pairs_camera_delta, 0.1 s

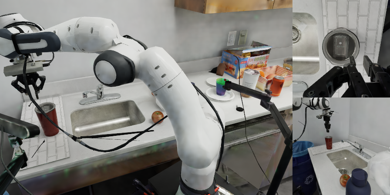R -499 -4 962, 1 87 49, -92 20 -33, 22. Camera 675, -1 -87 -49

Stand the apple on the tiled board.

position x=+1 y=+0 z=+0 rotation rx=+0.0 ry=-0.1 rz=+0.1 grip=+1
